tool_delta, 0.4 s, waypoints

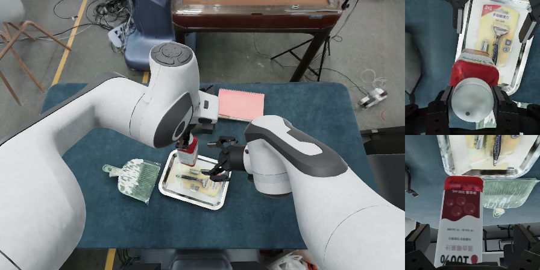R 16 683 206, -78 59 18, -25 -2 -97, 85. L -48 600 245, 0 100 -5, -10 -5 -99, 38. Camera 860, 0 92 39, 100 0 0

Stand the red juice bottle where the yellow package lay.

R492493494504492500501 L532519494505499497462
